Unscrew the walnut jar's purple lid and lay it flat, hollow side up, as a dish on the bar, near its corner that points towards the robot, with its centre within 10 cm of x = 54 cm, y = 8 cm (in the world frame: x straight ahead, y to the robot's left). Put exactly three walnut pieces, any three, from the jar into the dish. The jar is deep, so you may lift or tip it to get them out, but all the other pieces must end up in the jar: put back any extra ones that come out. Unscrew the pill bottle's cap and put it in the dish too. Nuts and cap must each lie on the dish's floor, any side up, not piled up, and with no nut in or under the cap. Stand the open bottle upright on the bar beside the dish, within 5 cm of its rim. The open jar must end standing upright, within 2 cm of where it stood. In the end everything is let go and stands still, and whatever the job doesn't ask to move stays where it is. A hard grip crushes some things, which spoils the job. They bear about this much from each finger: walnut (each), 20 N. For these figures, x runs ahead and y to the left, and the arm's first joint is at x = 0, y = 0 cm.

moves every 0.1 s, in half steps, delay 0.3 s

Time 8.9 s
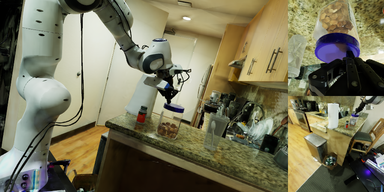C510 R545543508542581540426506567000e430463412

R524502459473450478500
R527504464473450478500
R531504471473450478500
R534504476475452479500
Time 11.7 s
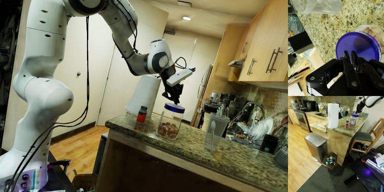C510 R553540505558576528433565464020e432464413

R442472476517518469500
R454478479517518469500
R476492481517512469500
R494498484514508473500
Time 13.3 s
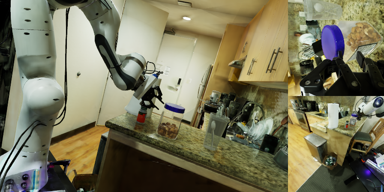C510 R534550501583548529454587485037e419463409

R526464505503504490500
R526464505503502490500
R524464504503502490500
R521466508505502491500
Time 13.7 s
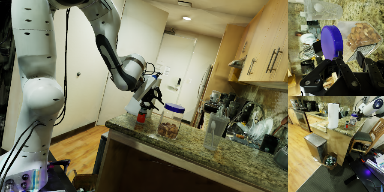C510 R535550501583548529455588485037e420463409

R517472507504500495500
R509482507
R505492504
hold
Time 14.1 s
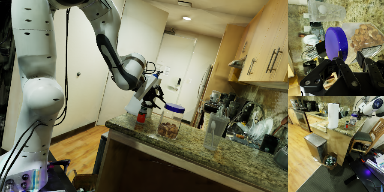C510 R537547501585544528458590486037e420463409

R501504498
R498506499
R498506499
R498506501
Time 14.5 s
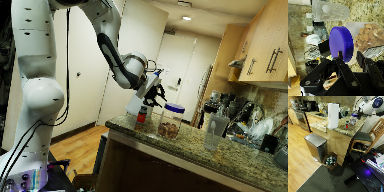C510 R538545502585543528459590487037e420463409

R498506501
R498506499
R498504499
hold
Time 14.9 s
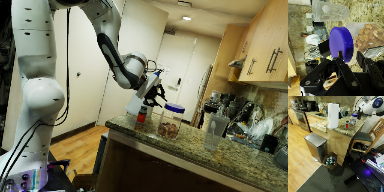C510 R538546502585544529459590487037e420463409

hold
hold
hold
R508502500
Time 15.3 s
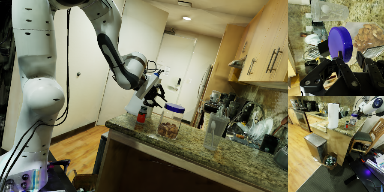C510 R538546502585544529458590487037e420463410

R514506502
R520508503
R519506505
R523502508
R524500511
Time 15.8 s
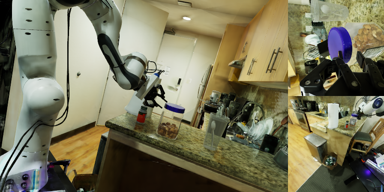C510 R538547501585544529458590486037e421463410

R522498512
R520498512
R518498511
R514498510
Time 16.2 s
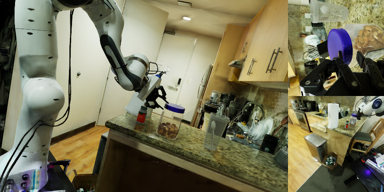C510 R541547501585544528458590486037e423463411

R511498507
R509498507
R507498506
R505500504
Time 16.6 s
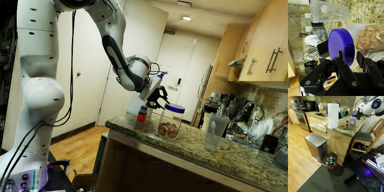C510 R542547502585544528458590486037e424463412

R505500504
hold
hold
hold
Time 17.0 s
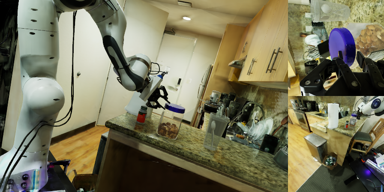C510 R543547503585544529458590487037e425463412

hold
hold
hold
hold
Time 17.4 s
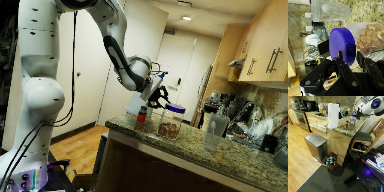C510 R543547503585544529458590487037e425463413

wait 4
R506498502499502496500
R513496506
R515492506502502492500
R517490507503502488500
R515486506504502485500
R513484506505502483500
R509484507504502485500
R505486505504502487500
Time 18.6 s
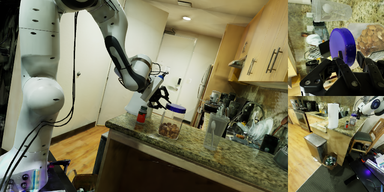C510 R545547503586541530461591487037e426463413

R499492504503502490463
R494496500502502492463
R494496500502504494466
R494494498502504494475
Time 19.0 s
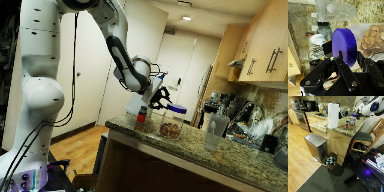C510 R546546504588537530465593488035e426463414

R494494498502504494475
R494494498502502494475
R492480498502502494490
R492466498502502494490
